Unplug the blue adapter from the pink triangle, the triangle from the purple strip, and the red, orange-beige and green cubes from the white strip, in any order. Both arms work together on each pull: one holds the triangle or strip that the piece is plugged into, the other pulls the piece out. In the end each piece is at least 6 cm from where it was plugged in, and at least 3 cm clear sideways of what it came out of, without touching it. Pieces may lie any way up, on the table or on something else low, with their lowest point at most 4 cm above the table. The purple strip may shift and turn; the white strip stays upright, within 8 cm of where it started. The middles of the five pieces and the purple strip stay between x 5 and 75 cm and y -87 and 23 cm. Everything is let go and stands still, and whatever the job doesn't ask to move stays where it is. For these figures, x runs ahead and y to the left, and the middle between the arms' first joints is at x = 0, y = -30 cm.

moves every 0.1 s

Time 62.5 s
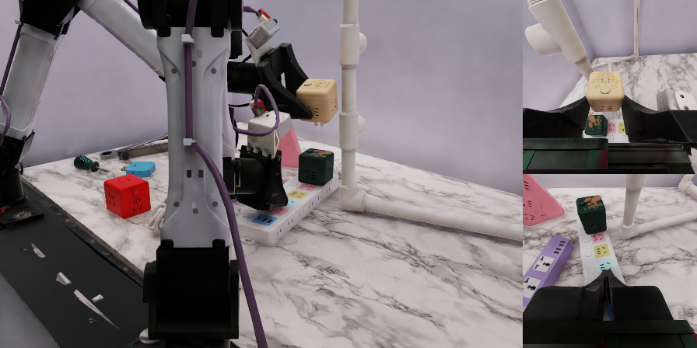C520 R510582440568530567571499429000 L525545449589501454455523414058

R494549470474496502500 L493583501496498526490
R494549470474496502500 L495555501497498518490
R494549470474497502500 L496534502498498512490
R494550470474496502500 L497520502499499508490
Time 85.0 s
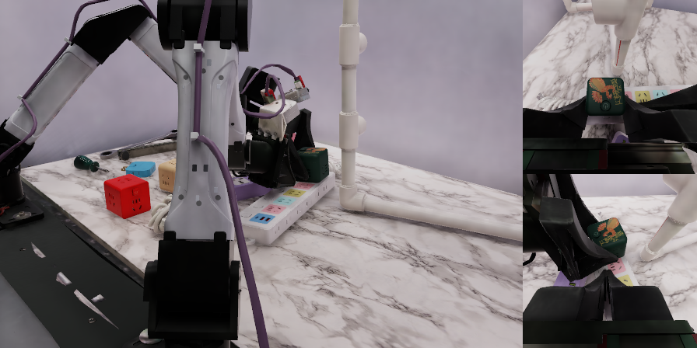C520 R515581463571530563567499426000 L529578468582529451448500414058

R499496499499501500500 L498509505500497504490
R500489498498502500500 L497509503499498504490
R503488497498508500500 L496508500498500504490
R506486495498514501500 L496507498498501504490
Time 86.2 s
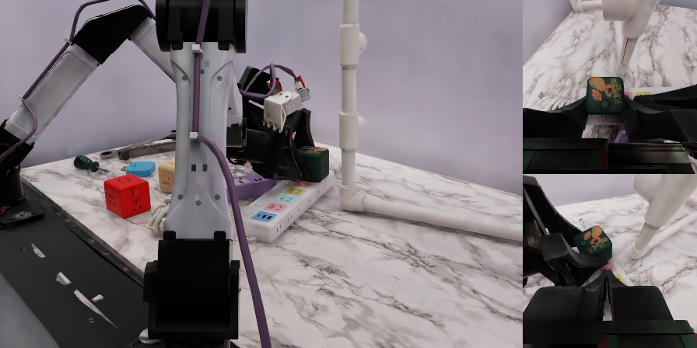C520 R518578462583531545548498412000 L529579470584530454451502413058

R499502496 L497506496498501503490
R499502498 L497506496498501503490
R500501499 L497506497498501503490
L497506497498501503490
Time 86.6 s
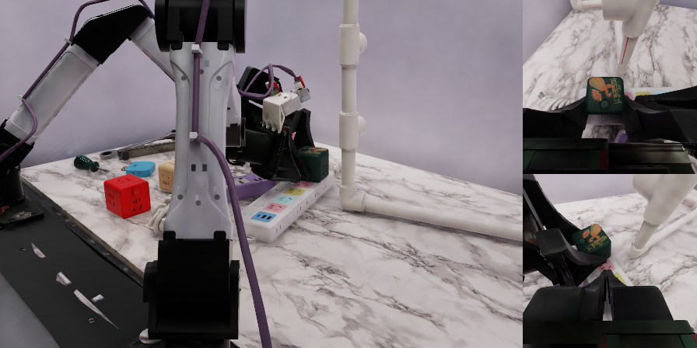C520 R518579462584532544548496412000 L529579470583530454451501413058

L497505497498501503490
L498505497
L498504497
L498504498
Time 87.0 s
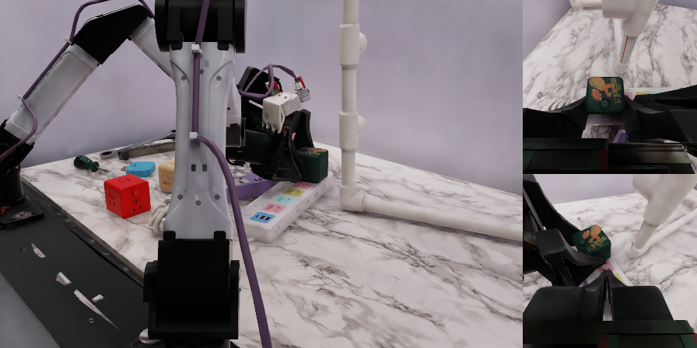C520 R518579462584532544548496412000 L529579470583531453451500413058

L498504498
L499504498
L499504498
L499504498
L499504498
L499503498
L499504498
L499503498
L499503498
R500504500 L499503498
R501509500 L499503499
R501512500 L499503499
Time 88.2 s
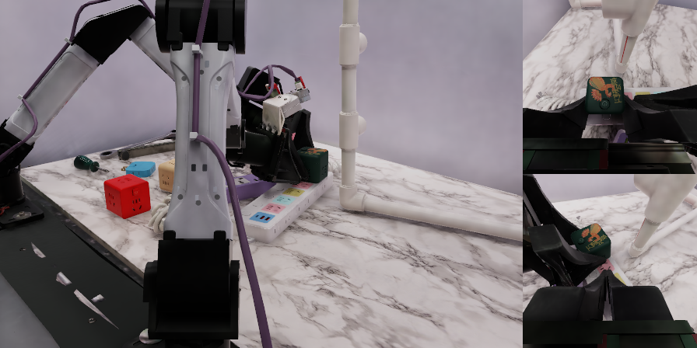C520 R518580462584532544548496412000 L529579470583531453451500413058

R500514500 L499503499
R499514498500499501500 L499503499
R498515496498498501500 L499503499
R497524490493497502500 L499503500
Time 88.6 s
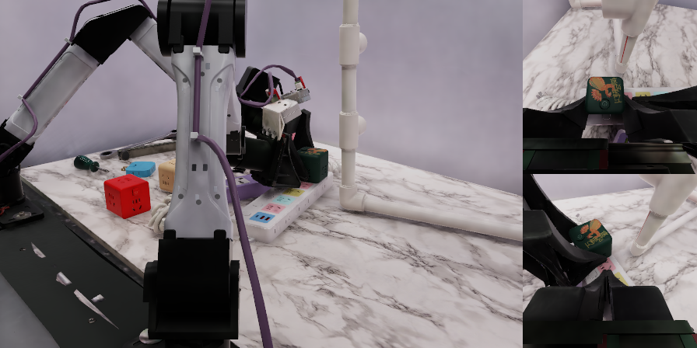C520 R518582462584532544548496412000 L529579470583531453451500413058

R495534486488496503500 L499503500
R494542481484495504500 L499503500
R492550477481494505500 L499503499
R492553476479494505500 L499503499
R491556474478493505500 L499503499
R492555474478494505500 L499502500
R492555474478494505500 L500500501
R492554474478494505500 L501496501500500500490
R492554474478494505500 L502493500500500499490
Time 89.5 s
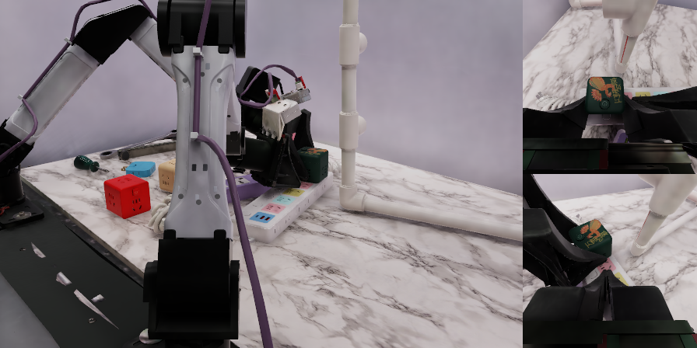C520 R518582462584531544547497412000 L529579470583531453451500413058

R492554474479494505500 L503486500501501497490
R492554474478494505500 L504480501501501495490
R492554474478494505500 L506470501502501492490
R492555474478494505500 L507463501503502490490
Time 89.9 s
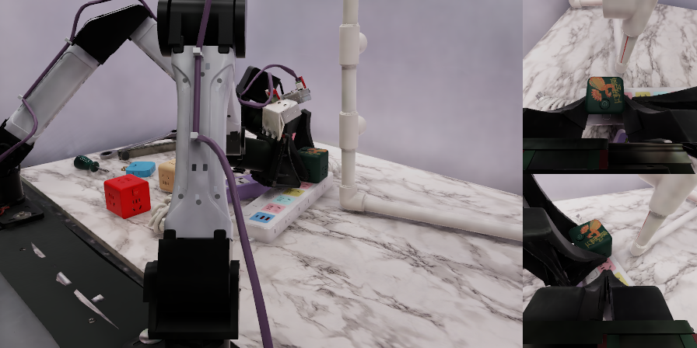C520 R518582462584531544547497412000 L529579470583531453450500413058

R492554474478494505500 L507460501503502489490
R492554474478494505500 L508455501505503487490
R492554474478494505500 L509450501507503485490
R492554474478494505500 L509447501508504483490
R492554474478494505500 L509447501508504483490
R492554474478494505500 L509444502504503484490
R492554474478494505500 L509441502501501486490
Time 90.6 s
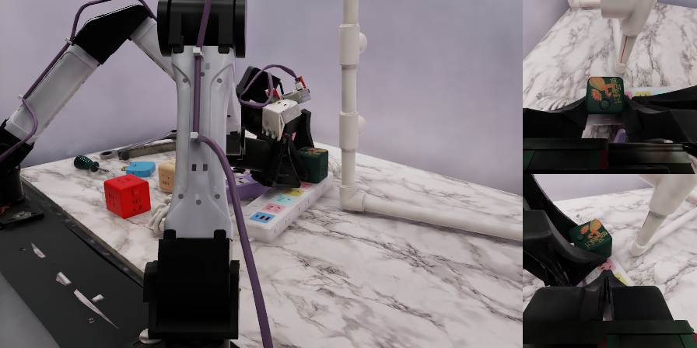C520 R518582462584531544547497412000 L529579470582531452450501414058

R492554474478494505500 L510439502499501486490
R492554474478494505500 L510436502502502484490
R492554474478494505500 L510433502506503481490
R492554474478494505500 L510433502507504480490
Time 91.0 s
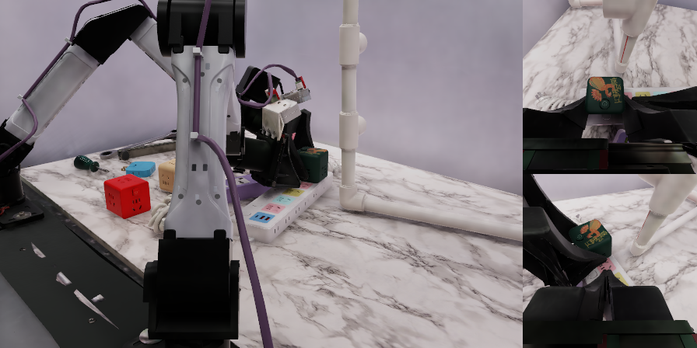C520 R518582462584531544547497412000 L528579470582531452450499413058

R492554474478494505500 L510433502507504480490
R492555474478494505500 L510433502507503481490
R492554474478494505500 L510433502507503481490
R492554474478494505500 L510433502507503481490
R492554474478494505500 L510434502506503481490
R492554474478494505500 L510435502506503481490
R492554474478494505500 L510435502506503482490
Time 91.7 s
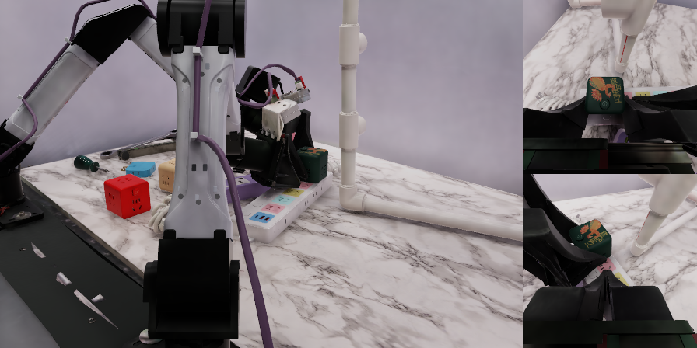C520 R517582462584531544547497412000 L528579470582531452450500414058

R493554474478494505500 L510436501506503482490
R493554473478494505500 L511437501505503481490
R494555473478494505500 L512438501505503481490
R495555472477494505500 L513440500505503481490
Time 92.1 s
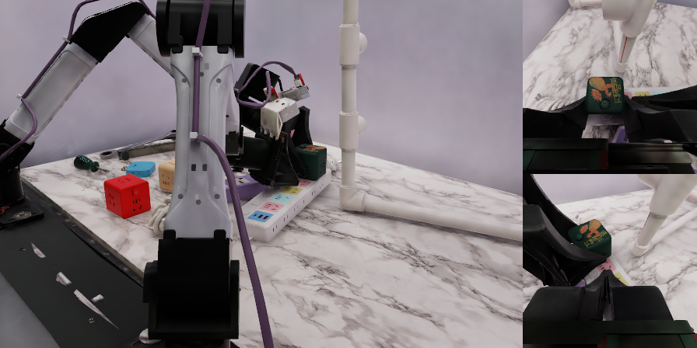C520 R517581463584530545547500412000 L528577471582532453450501413058

R495557471476493505500 L512443499505503482490
R494561469474493505500 L512448497504503483490
R494565467472492505500 L512455496503503485490
R493570466469492506500 L511463497501502487490
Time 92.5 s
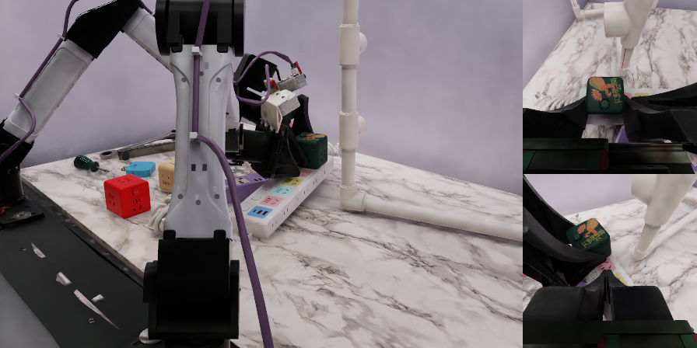C520 R518577465586526545545505411000 L528572472584529453450507414058

R492574465468491506500 L510467498500502488490
R492576464467491506500 L510470497500502489490
R492577464466491507500 L510472497500502489490
R492577464466490507500 L509473498500502490490
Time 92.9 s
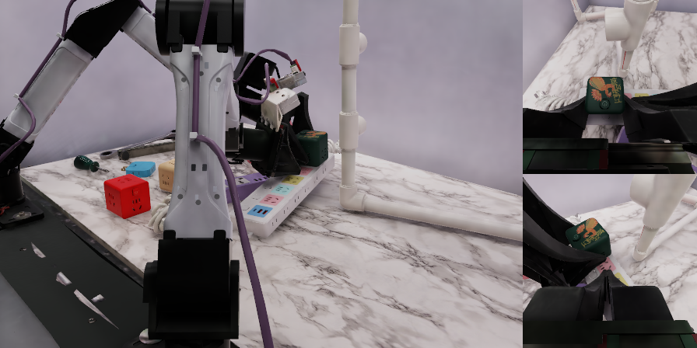C520 R518576465586525545545506411000 L528571472584528453450507414058

R491578464466490507500 L509473498501502490490
R491578465466490507500 L509474498501502490490
R491578465466490507500 L509474498501502490490
R491579465466490507500 L509475498502501490490
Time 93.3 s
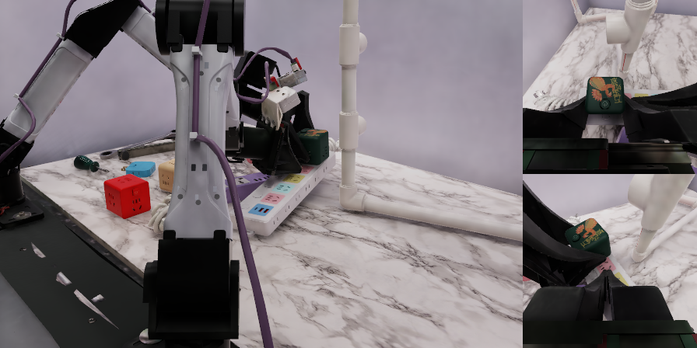C520 R518575465587524544543506410000 L529570472584527453450506414058

R490581465466489507500 L508477498502502490490
R489582465465489508500 L507479498502502490490
R489582465465489508500 L507479498503502490490
R489583465465488508500 L507480498503502490490
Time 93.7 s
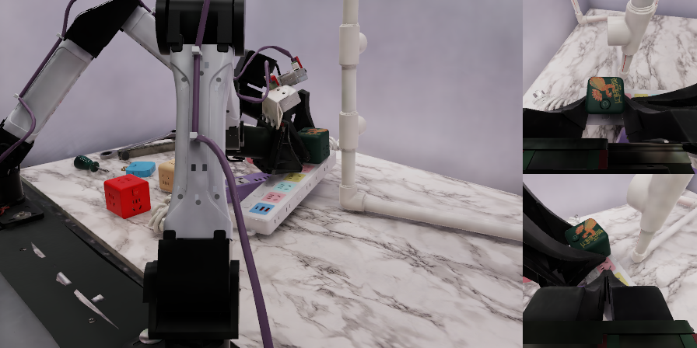C520 R519574465587524543543507410000 L529569472584527453450505413058

R488583465465488508500 L507480498503502490490
R488583465465488508500 L507480498503502490490
R488583465465488508500 L507480499503502490490
R488583465465488508500 L507480499503502490490
R488583465465488508500 L507480499503502490490
R488583465465488508500 L506480499503502490490
R488583465465488508500 L506480499503502490490
R488583465465488508500 L506481499503502490490
R488583465465488508500 L506480499503502490490
R488584465465488508500 L506480499503502490490
R488584465465488508500 L506480499503502490490
R488583465465488508500 L506480499503502490490
R488584465465488508500 L506480499503502490490
R488583465465488508500 L506481499503502490490
R500500500500500500500 L500500500500500500490
hold
R499503499
R495515498494495502500 L497511499
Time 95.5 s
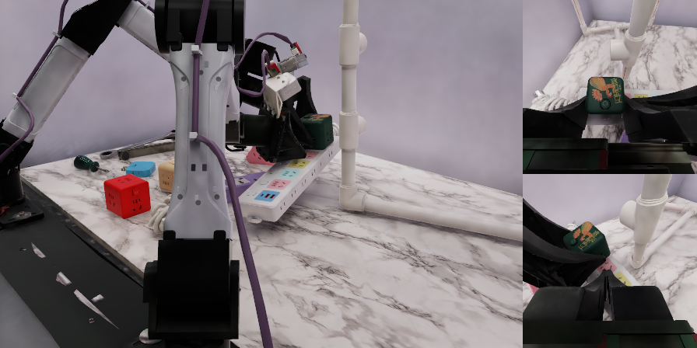C520 R520566465591517539537515408000 L530561472586522453451508413058

R493527496489492503500 L495527499500500505490
R492534496486491504500 L495535500499500507490
R491535495485491504500 L495535500499499507490
R491534495485491504500 L495535500499499507490
R491533495485491504500 L495534500500499507490
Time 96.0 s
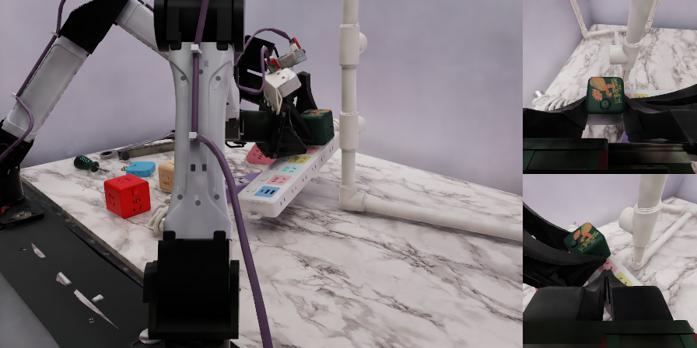C520 R520565465591516539536516408000 L530560472585522453450509414058

R491532494485491504500 L496533501500499506490
R491531495486491504500 L496532501500499506490
R492529495487491504500 L497529503500499506490
R493528496488491504500 L498526504500498506490
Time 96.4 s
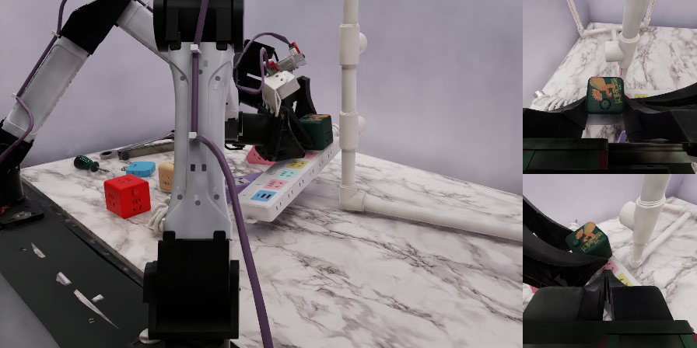C520 R520567465590518539537511408000 L530562470584522451448508415058

R494526496490492503500 L498524506500498505490
R494524497491493503500 L499520507501497505490
R495522496492494503500 L499518508501496504490
R495520497493494503500 L499515509501496504490
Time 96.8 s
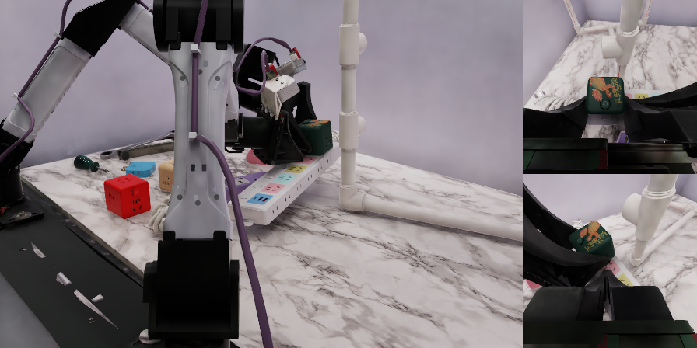C520 R519570465589521541541509409000 L529565469583523449447506416058

R496517497494495502500 L499513509502496504490
R498513497495497502500 L500508509502496503490
R499508498497498501500 L501503509502496501490
R501504498 L502499509502496500490
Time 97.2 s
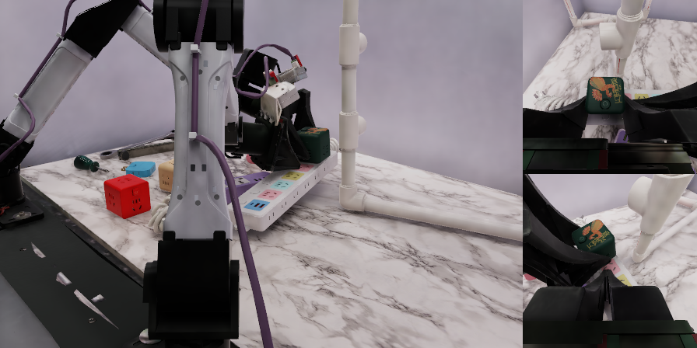C520 R518573464586524545545507411000 L529568469582526450447504415058

R502503497 L502497508502496499490
R502502497 L502496507501497499490
R502501498 L502496504
R502500498 L501495502
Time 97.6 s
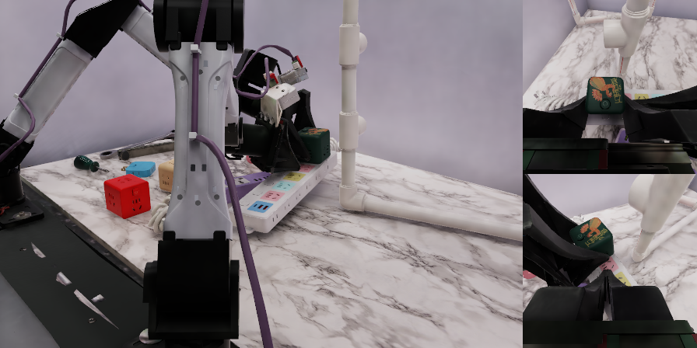C520 R517574464586525545545506411000 L529569470583527452449505414058

R502499498 L501495500
R502499498 L501495500
R502499499 L501495500
R502499499 L501495500
R502499499 L501495500
R502499499 L501495499
R501499499 L501495499
R501491497 L501496499
R500483496501502499500 L500498498
R498483492500503499500 L498501496
R496483489499503500500 L496505493500500500490
R493487486498503500500 L492510489499499502490
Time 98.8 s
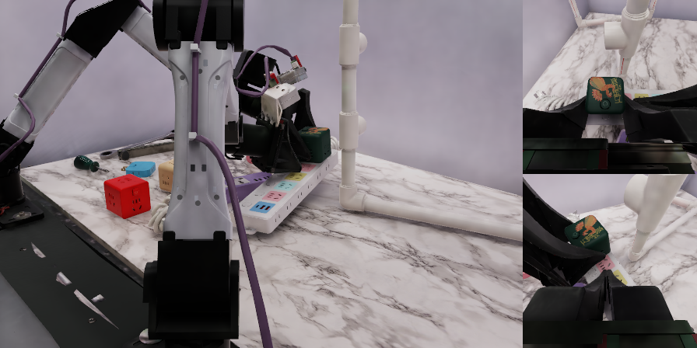C520 R518574462587527542543502410000 L529569470584525452449506414058

R490488485499503501500 L489514487499499504490
R487488484500504501500 L487515483498499505490
R486486486502504501500 L487512482499499505490
R488480492505504500500 L489506487500499504490
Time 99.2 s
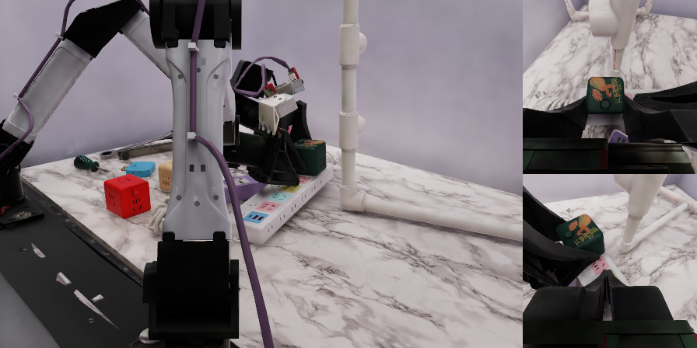C520 R516579456587532537541493409000 L526574466583527452449502414058

R490479494507504500500 L490504490501498503490
R491478496508503500500 L491502492501498502490
R491479497508503500500 L491503493501498502490
R491481498507503500500 L492504493501498503490
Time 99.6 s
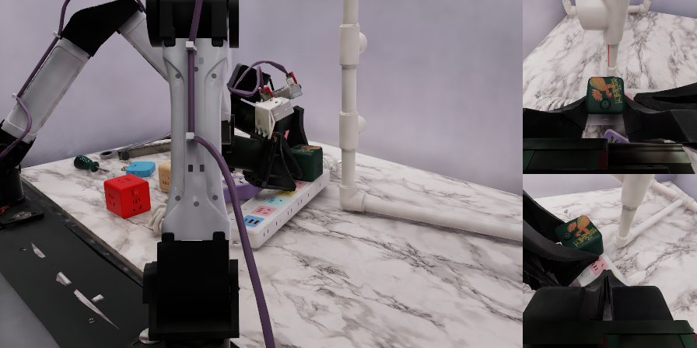C520 R515580453588533535539492408000 L525576463583528452450500413058

R492482499507503500500 L493505494502499502490
R492482500507502500500 L493505495502499502490
R493482502508502499500 L494505496
R494483503508501499500 L494506497
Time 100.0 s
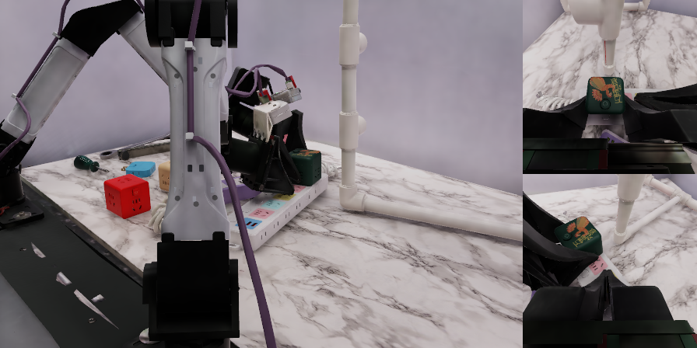C520 R514581451588533533538491408000 L524578462583528452450499413058

R494482505508501499500 L495504498
R495481506508501500500 L495504499
R495480507508501500500 L496502499
R495480507508501500500 L496503499
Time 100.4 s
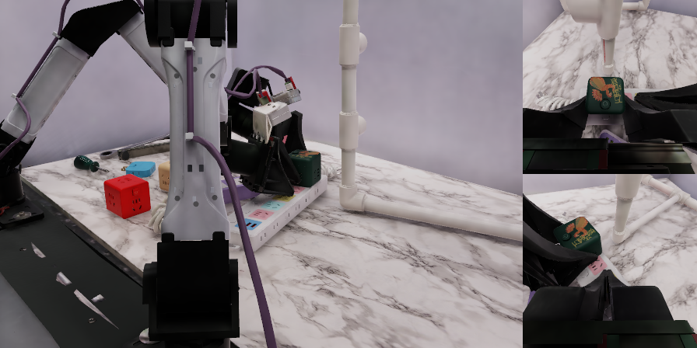C520 R514581450589533533537491408000 L524578462583528452450499413058

R495480507508500500500 L496503499
R495480507507500499500 L496503499
R495480507507500499500 L496502500
R496481507507500499500 L496502500
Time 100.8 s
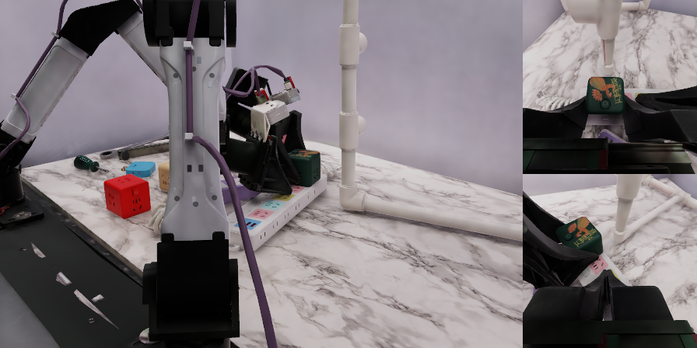C520 R513580451588533534538492408000 L524577462584528453451500413058

R499484506506501499500 L497504500
R501488505505501499500 L497506500
R502493505504501500500 L498507500
R501496505503501500500 L497507500500499503490
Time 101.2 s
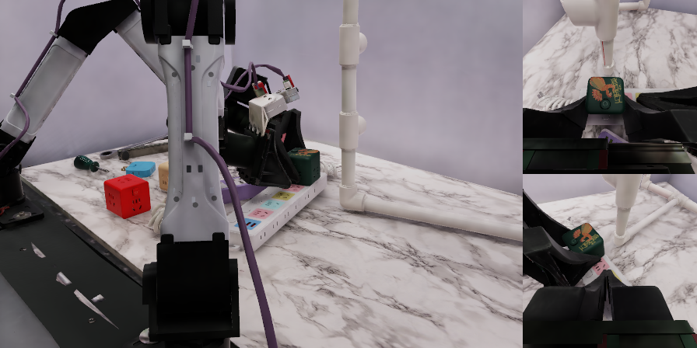C520 R512577451589531534537495407000 L523577462584529453451502413058

R501497504 L498506500
R500498503 L498505500
L499503499
hold
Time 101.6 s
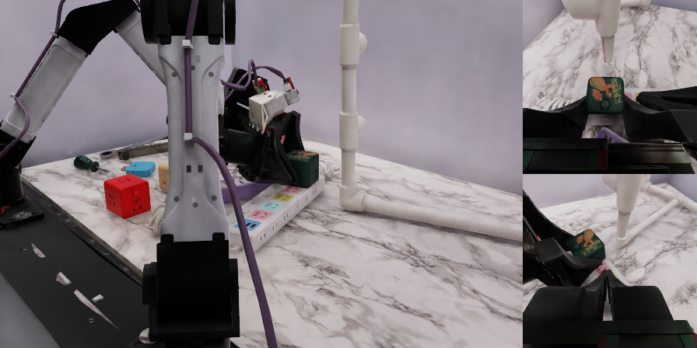C520 R512576452589530534537497407000 L523578462584530454452501413058

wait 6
R500502500
hold
hold
R500502499
R500502499
R501508502498498501500
R501513505497497501500
R501518505497497501500
R499523504497497501500
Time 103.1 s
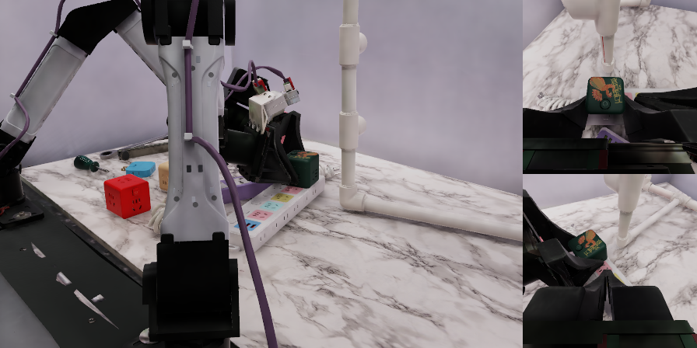C520 R512577453589530535537498407000 L523578462583530454451501413058

R499525503497497502500
R499524502497497502500
R499525499495496503500
R498527496493496503500
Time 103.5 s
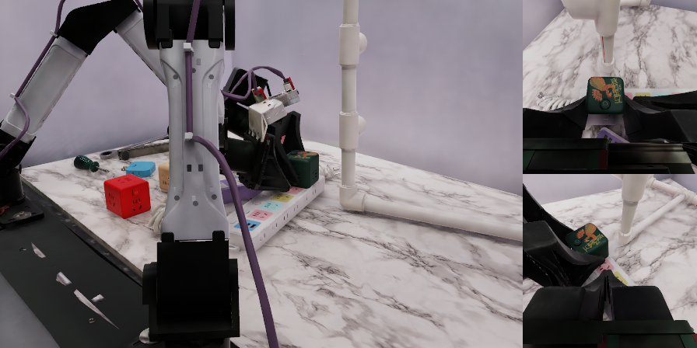C520 R512580454589530535538497407000 L523578462583530454451501413058

R497533492489495504500
R496537488487494505500
R496539486485494505500
R496539486485494505500
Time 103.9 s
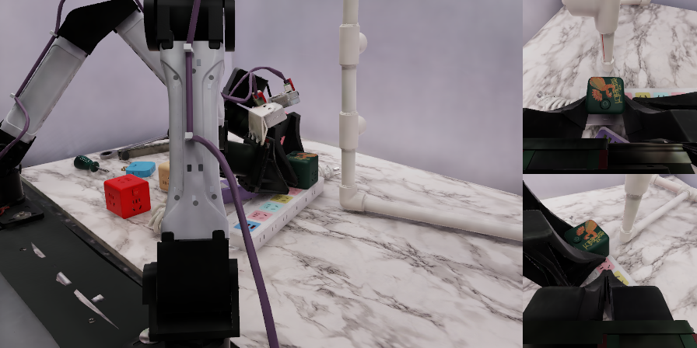C520 R512582454588531536539497408000 L523579462583531454452500413058

R496542484484494505500 L501498500
R495545482483493506500 L501498500
R495547481481493506500 L501498500
R495550479480493506500 L501498500
R494552477479493506500 L501498500
R494554476478492507500 L501498500
R493556476478492507500 L501498500
R493556476478492507500 L501498500
R494556476478492507500 L501498500
R493555476478492507500 L501498500
R493556476478492507500 L501498500
R494556476478492507500
R494556476478492507500 L501498500
R493556476478492507500 L501498500
R493556476478492507500 L501498500
R493555476478492507500 L504488501500501496490
R493556476478492507500 L507477501501501494490
R494556476478492507500 L509468502502502491490
R494556476478492507500 L511459502502502488490
R493555476478492507500 L512453503504503486490
R493556476478492507500 L513448503505503484490
R494556476478492507500 L514445503506504483490
R494556476478492507500 L514442503506504482490
R493555476478492507500 L514442503504503482490
R493556476478492507500 L514442503502503483490
R493556476478492507500 L514442503500502484490
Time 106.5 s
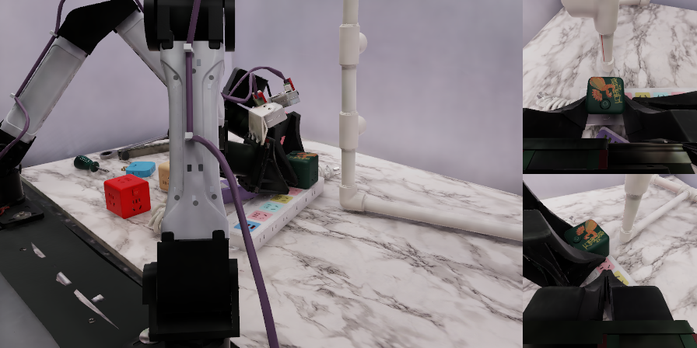C520 R512582454588531536539497408000 L523579462583531454451500413058

R493556476478492507500 L514442503498501485490
R493555476478492507500 L515442502501502485490
R493556476478492507500 L514442502504503486490
R493556476478492507500 L514442503508504484490
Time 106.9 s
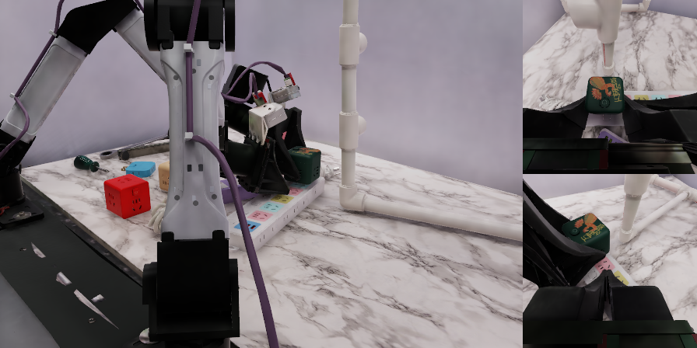C520 R512582454588531535538497408000 L525572462584526452450502413058

R493556476478492507500 L511450505511503485490
R492555476478492507500 L503478506510501491490
R492556476478492507500 L496510505506499500490
R492556476478492507500 L495528506501498507490
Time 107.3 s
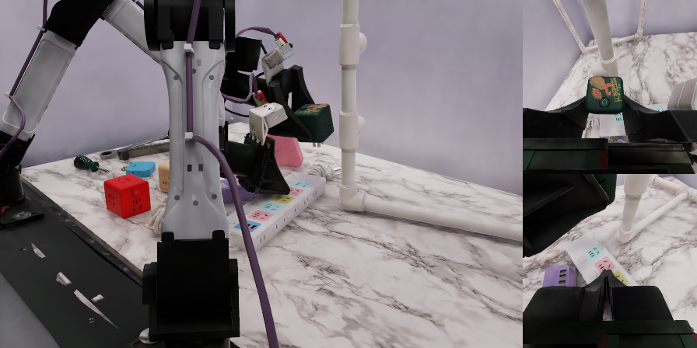C520 R512582454588531535538497408000 L528555462586512450449521417058

R492556476478492507500 L494532506499497511490
R492556476478492507500 L493534507497496515490
R492556476478492507500 L493535507497495518490
R492556476478492507500 L493535508498495517490
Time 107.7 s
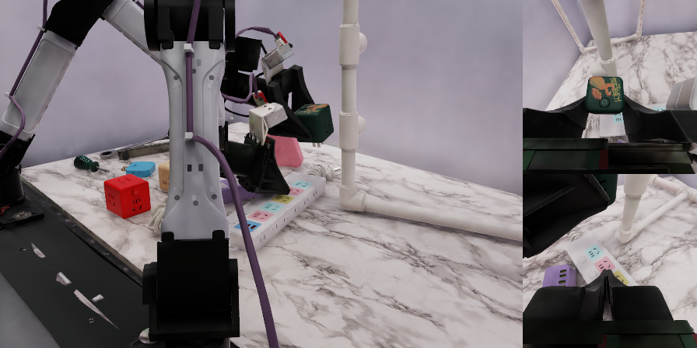C520 R512582454588531535538497408000 L528555461585513449448520417058

R492556476478492507500 L494533508500495515490
R492555476478492507500 L494531509503495512490
R492556476478492507500 L494530509504496509490
R492556476478492508500 L494529509504495509490
